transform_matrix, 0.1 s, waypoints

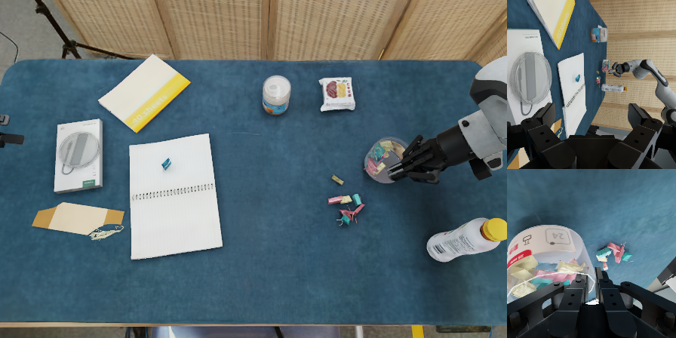R 543 -314 87, -22 67 -71, -95 2 31, 8. L 551 536 158, 7 -96 -26, 2 -26 97, 85. Camera 234 -14 824, 37 3 -93, 7 -100 -1
right matrix: -0.222 -0.950 -0.219 0.543 -0.743 0.019 0.669 -0.314 -0.631 0.311 -0.711 0.087; gripper: 0.008
left matrix: 0.997 0.023 0.073 0.551 0.077 -0.256 -0.964 0.536 -0.003 0.966 -0.257 0.158; gripper: 0.085

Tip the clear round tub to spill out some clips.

right matrix: -0.205 -0.964 -0.172 0.550 -0.719 0.029 0.694 -0.310 -0.664 0.266 -0.699 0.073; gripper: 0.000
left matrix: 0.997 0.024 0.078 0.551 0.082 -0.260 -0.962 0.536 -0.002 0.965 -0.261 0.158
